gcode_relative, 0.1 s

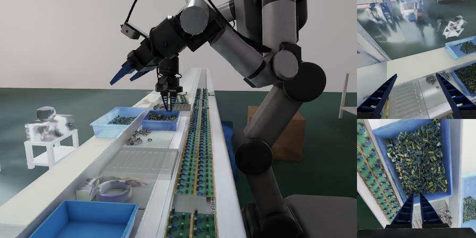R 359 -87 59, 0 0 -100, 98 -21 -1, 13. L 439 315 228, 78 -22 -59, -27 -96 0, 101. Camera 203 1094 311, 9 -97 -24, -100 -10 0

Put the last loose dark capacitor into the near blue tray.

T1 G91 G1 X-0.3 Y0.3 Z-3.7 A0.0 B0.0 C0.0 S7.0
